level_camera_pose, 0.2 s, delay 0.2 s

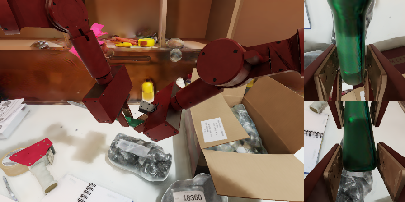R -31 290 327, -63 71 30, 23 -20 95, 31. L -75 277 335, 24 96 15, 23 -20 95, 25. Base. Camera 535, 0 54 84, 100 -1 0
R492572332437571530523480595031 L481569334524596515523480595025 B500500500

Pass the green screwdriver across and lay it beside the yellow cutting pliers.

R492572332437571530523480595000 L481569334524596515523480595044
